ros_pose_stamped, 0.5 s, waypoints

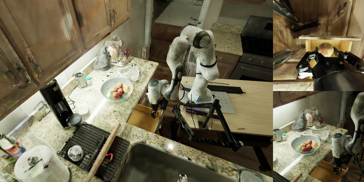R 363 227 -25, -12 5 -99, 28 96 1, 67. Camera 439 1014 1027, 8 -71 -70, -99 -11 0
pose: {position: {x: 0.3630, y: 0.2267, z: -0.0248}, orientation: {x: -0.141, y: -0.988, z: -0.015, w: 0.064}}
gripper: {position: 0.0672}

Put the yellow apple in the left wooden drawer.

pose: {position: {x: 0.3759, y: 0.2328, z: -0.1349}, orientation: {x: -0.152, y: -0.986, z: -0.011, w: 0.069}}
gripper: {position: 0.0270}
